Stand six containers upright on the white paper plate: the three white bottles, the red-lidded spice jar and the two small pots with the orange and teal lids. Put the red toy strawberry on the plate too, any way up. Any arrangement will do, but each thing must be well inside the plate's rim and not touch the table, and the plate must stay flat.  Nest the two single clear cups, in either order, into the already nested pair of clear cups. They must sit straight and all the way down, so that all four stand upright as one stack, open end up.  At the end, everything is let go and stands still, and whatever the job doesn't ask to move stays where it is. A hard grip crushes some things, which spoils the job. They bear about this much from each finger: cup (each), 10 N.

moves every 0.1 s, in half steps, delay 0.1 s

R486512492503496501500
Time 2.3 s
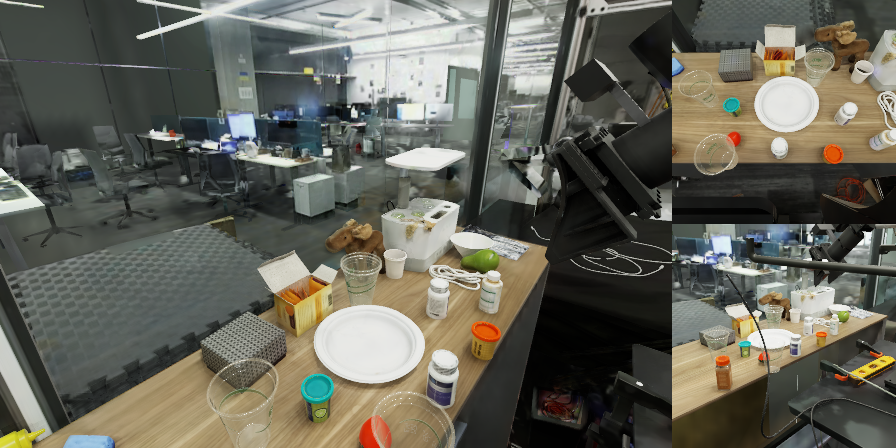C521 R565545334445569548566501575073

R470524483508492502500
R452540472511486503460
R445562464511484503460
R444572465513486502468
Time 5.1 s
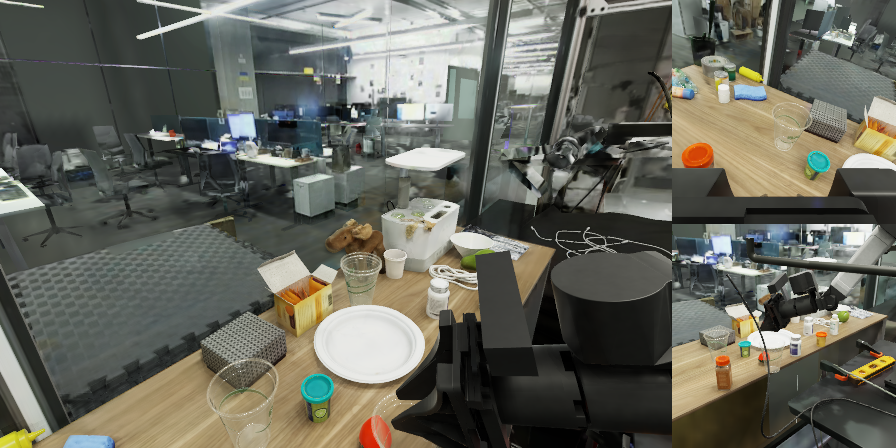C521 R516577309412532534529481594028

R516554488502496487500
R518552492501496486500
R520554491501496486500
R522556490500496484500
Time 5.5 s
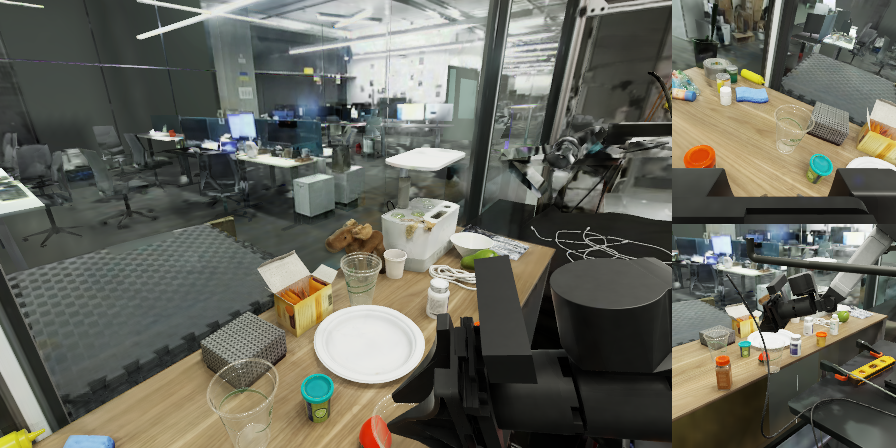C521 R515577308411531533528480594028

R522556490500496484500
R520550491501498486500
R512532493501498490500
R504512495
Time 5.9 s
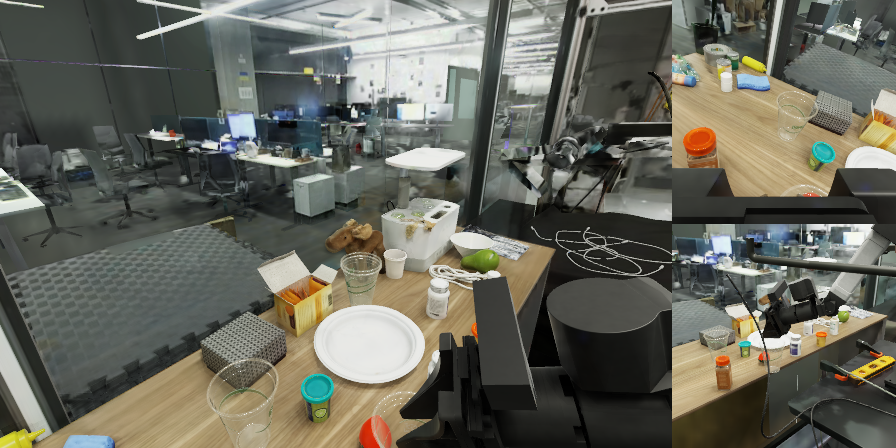C521 R517583307413536533526479594028

hold
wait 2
R498510501
R497522502
R496536505
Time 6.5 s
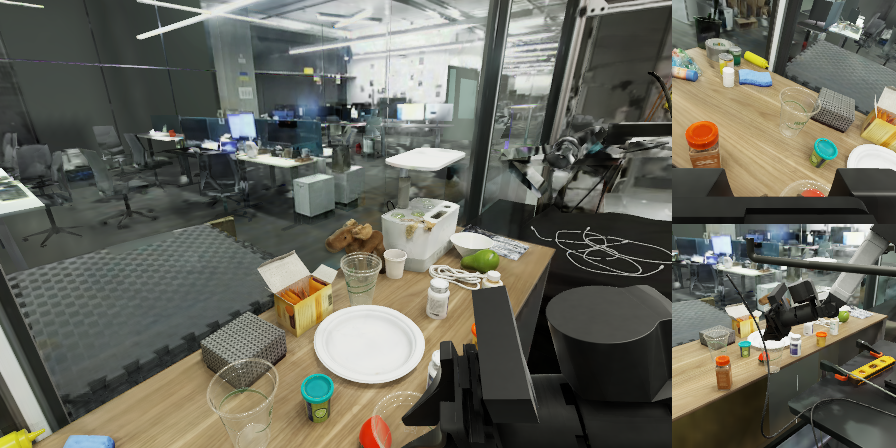C521 R517585307413537532525478594028

R496540505
R496532505500500500500
R492518507
R491506508
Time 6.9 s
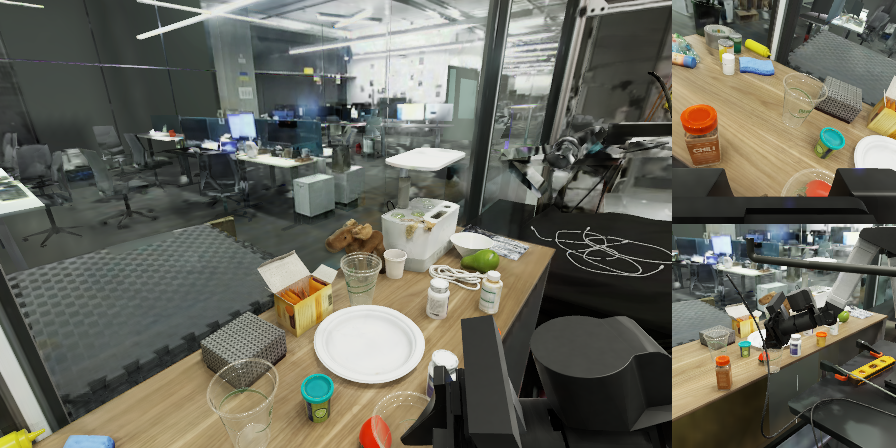C521 R518592307414540532525477594028

R491504508
R492506507
R492510507
R494512506
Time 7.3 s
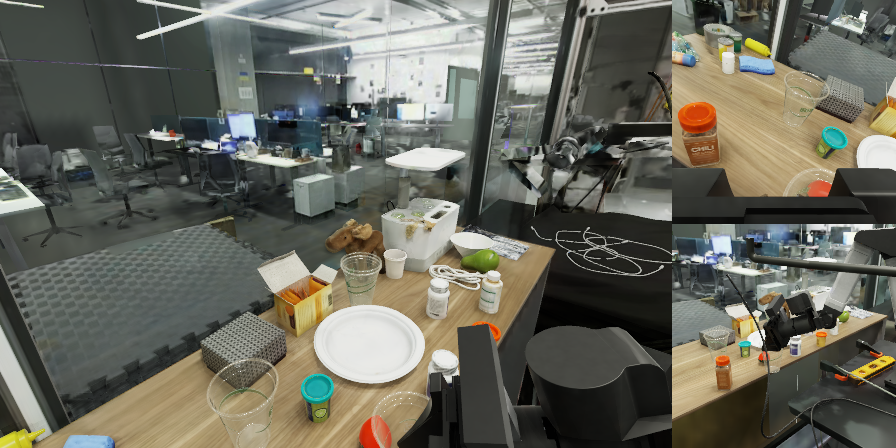C521 R517594307414539532525477594028

R494508506
R497502506
R497496506
R497496506
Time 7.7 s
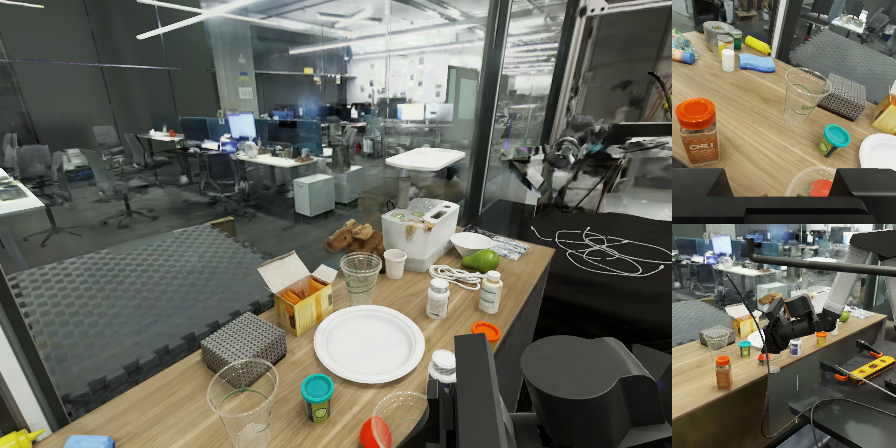C521 R516596307414539532525477594028

R498498505
R498498505
hold
hold
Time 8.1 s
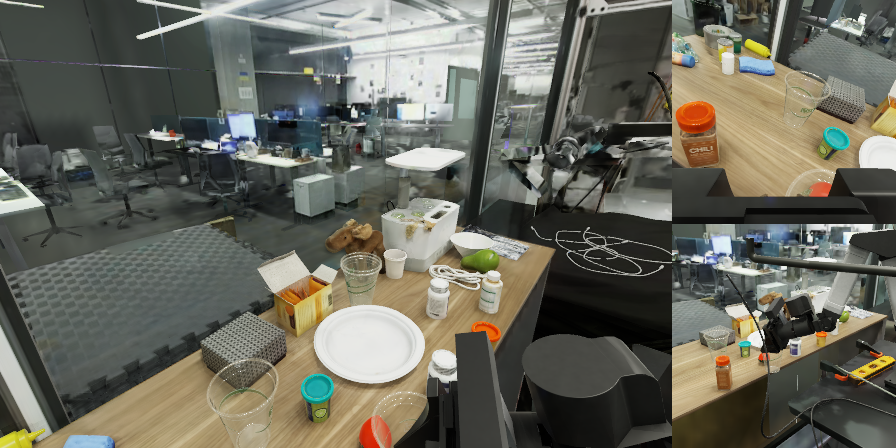C521 R516595307413538532525477594028

hold
R499502498500500500478
R499502498500500500478
R500500500500500500490
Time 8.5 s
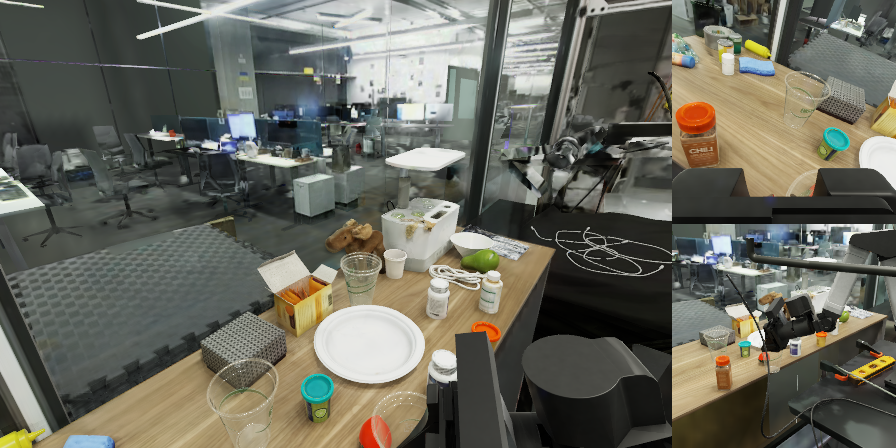C521 R516595307413537532525477594009

hold
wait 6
R506480499
R512460498
R519434496
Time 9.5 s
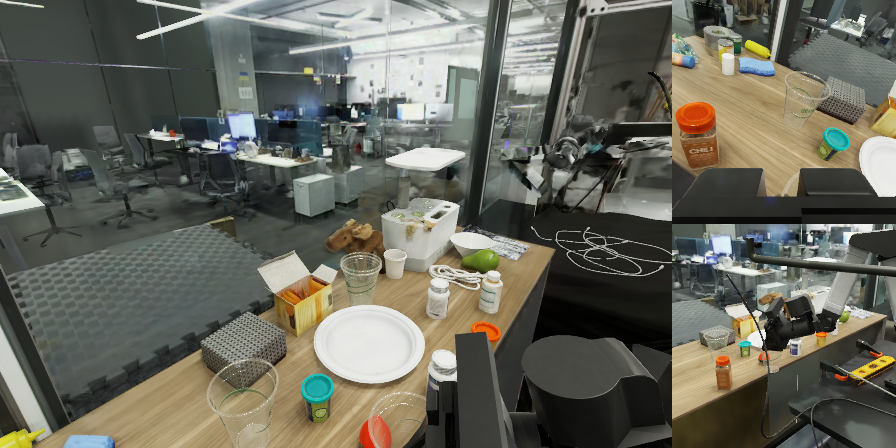C521 R516595307413537532525477594003

R523410496
R525400500
R529408502
R528424517498504492500
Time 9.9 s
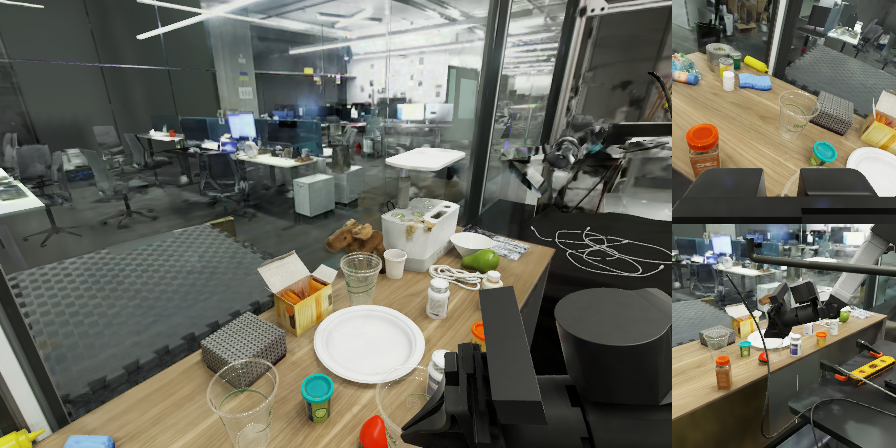C521 R518582307412534532526478594003

R522430536499508489500
R509440561498512492500
R502444577500514496500
R496452583501514497500
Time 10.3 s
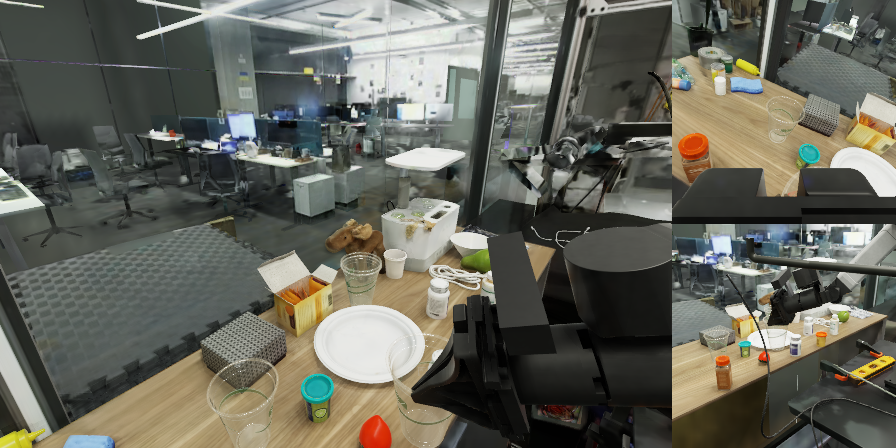C521 R521573312414537536529478593003

R491460583501514497500
R487464583501514497500
R485474584500514496500
R488482585499514494500
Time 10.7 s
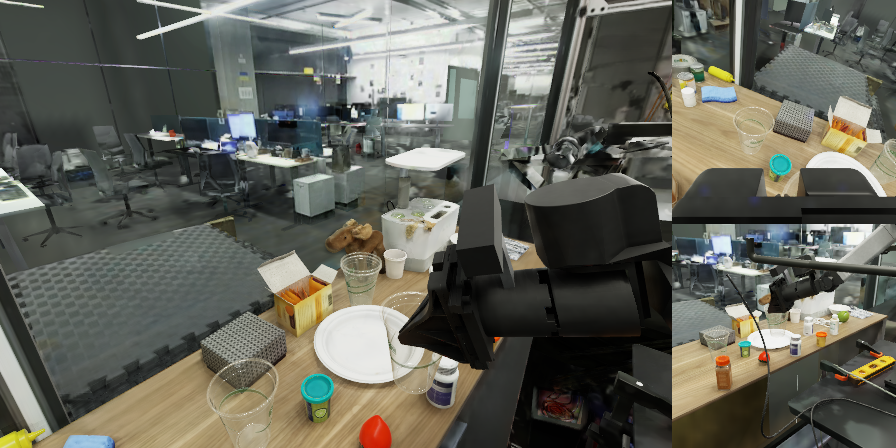C521 R519567326417535543538478590003

R490482584497512495500
R490478584498512497500
R488476585498514497500
R488474585498514497500
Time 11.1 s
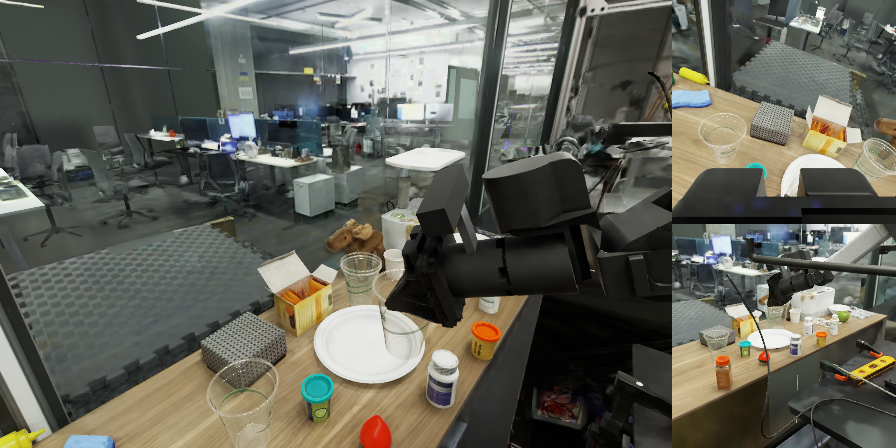C521 R517565339421536550545478587003

R488474585498514497500
R491476586498514497500
R491478586498514497500
R492480585497514495500
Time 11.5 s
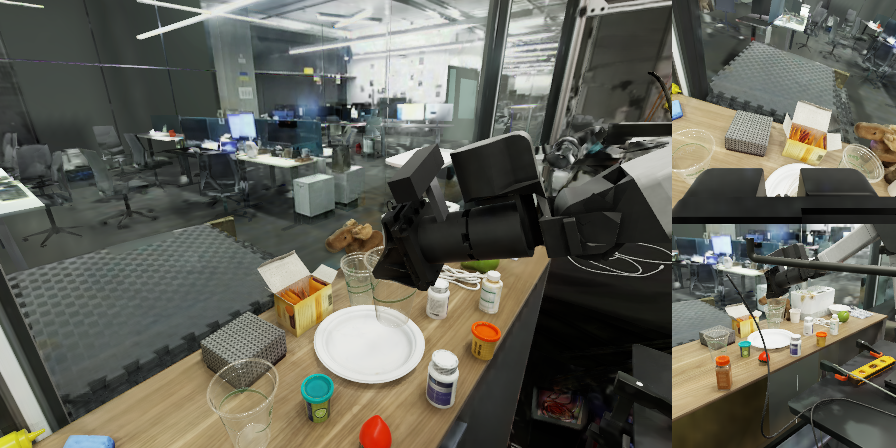C521 R515561353425535556551478583003

R492482585497514495500
R495480585497516495500
R497482584497516495500
R501488559497512495500
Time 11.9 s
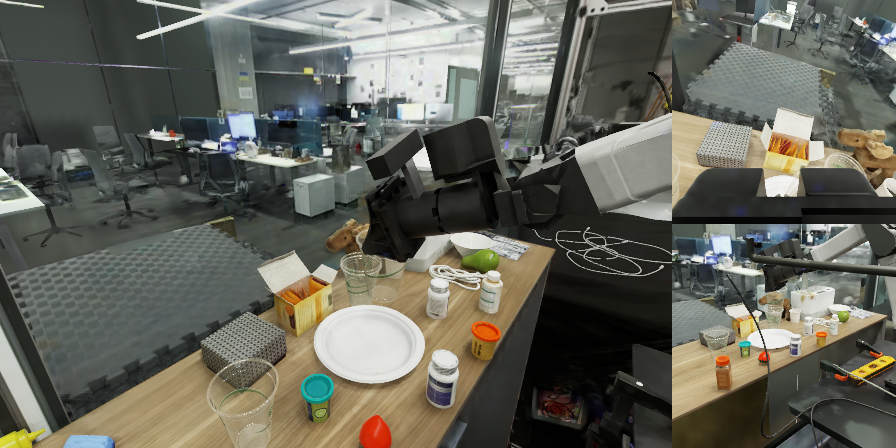C521 R512558366429535561557478579003

R504490553497512495500
R505494550496512493500
R502490552497512495500
R506490547498512497500
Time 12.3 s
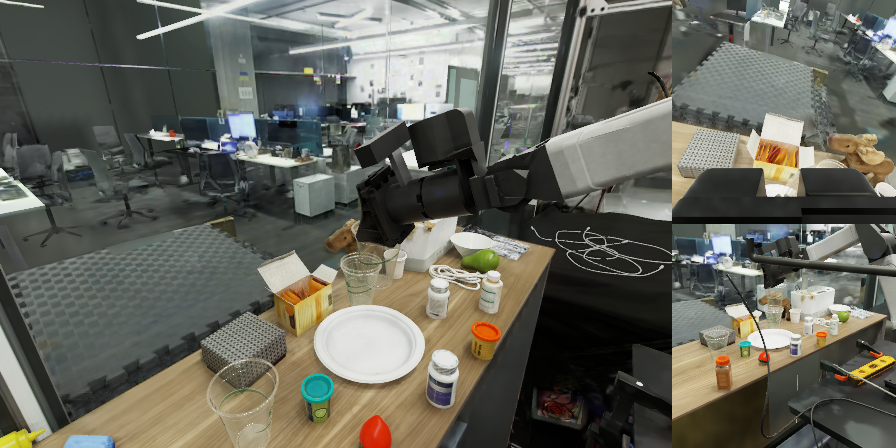C521 R510557373431536563559478577003

R510492543497512495500
R510494538497512495500
R508494535498512497500
R511494533498512497500
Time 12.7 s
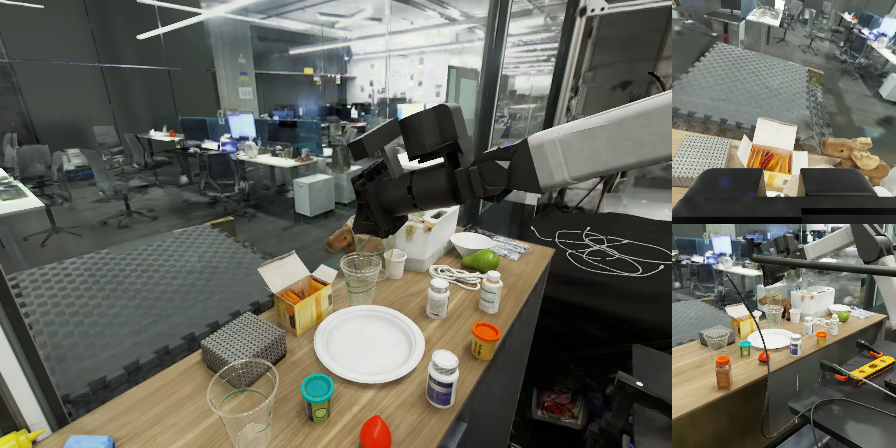C521 R509556378433536565561478576003

R511494533498512497500
R512492534498512497500
R512492534498512497500
R515494526496510497500
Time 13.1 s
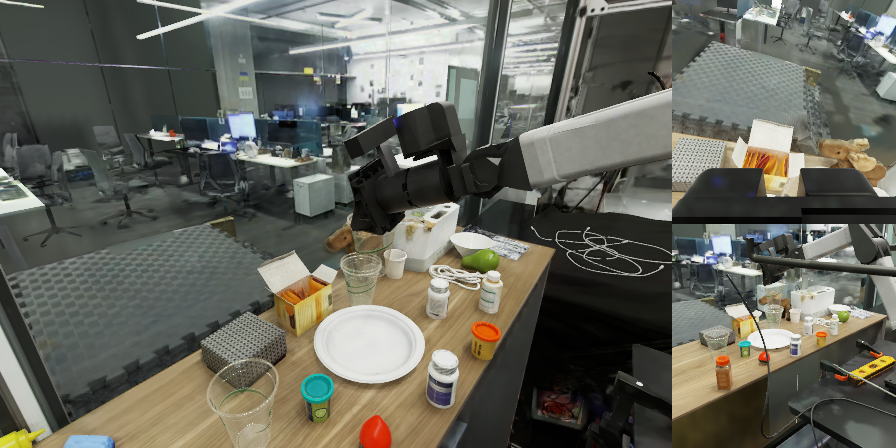C521 R508555381434536566562478575003

R513496520496510497500
R513498515496508497500
R512496516499508498500
R512494516499508498500
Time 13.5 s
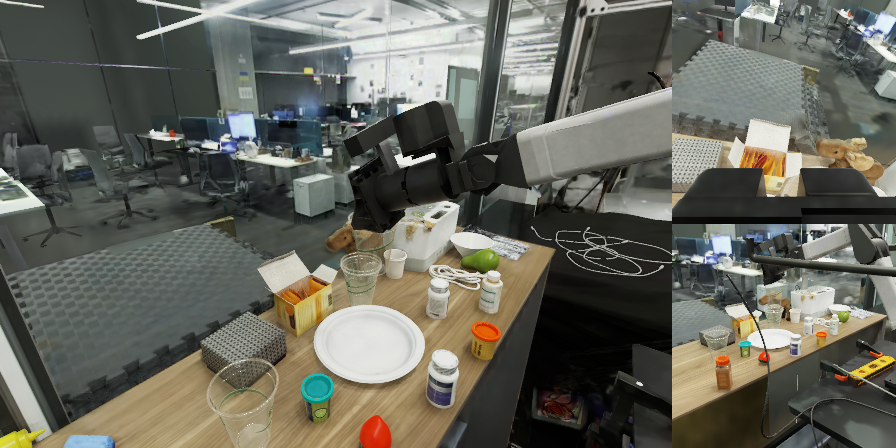C521 R509556382434537566563477575003

R512494516499508498500
R511496515499508498500
R509498509497506499500
R505502504
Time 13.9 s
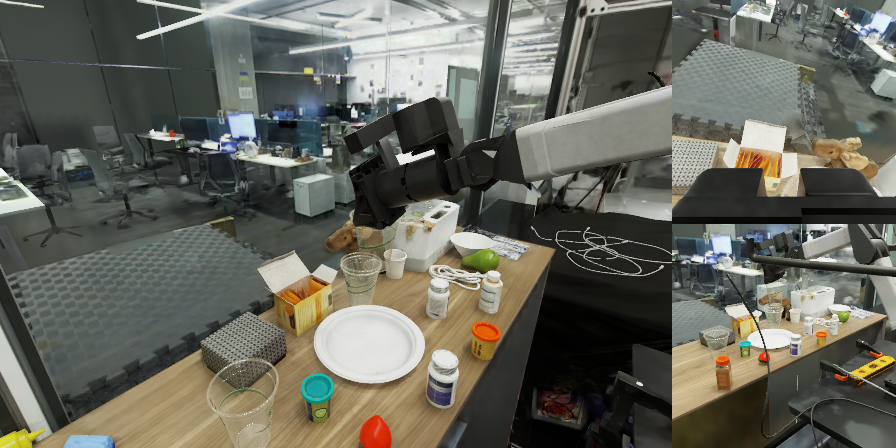C521 R510554383436537568564477573003

R502504499
R499504498
hold
hold
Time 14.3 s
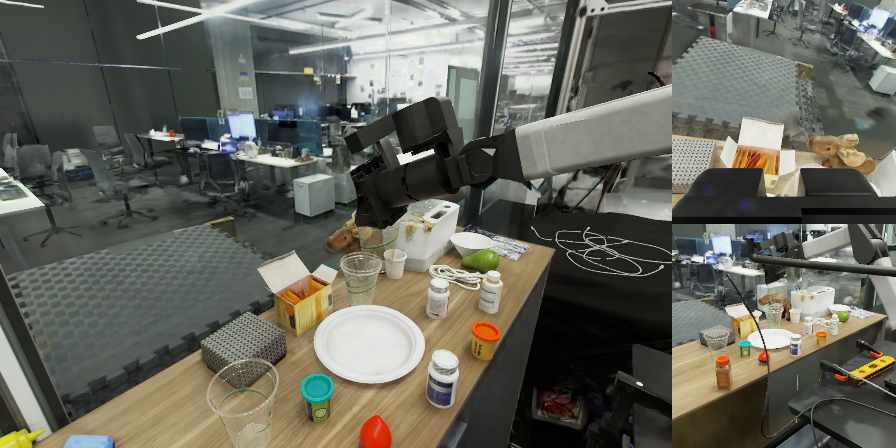C521 R510555384437538568565477573003

hold
hold
R495498519504500503500
R492498539505502504500
R488496564508504507500
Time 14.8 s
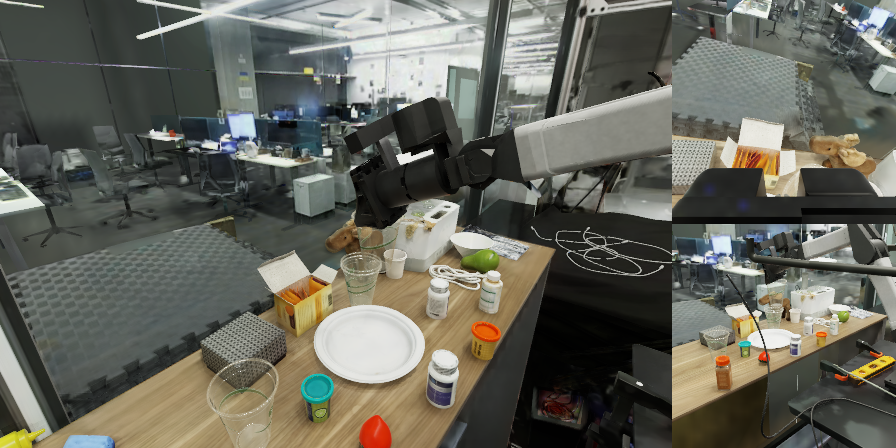C521 R510555385438538568565478572003

R489494579509506509500
R488492585509504509500
R485488584510504510500
R485496571509502509500
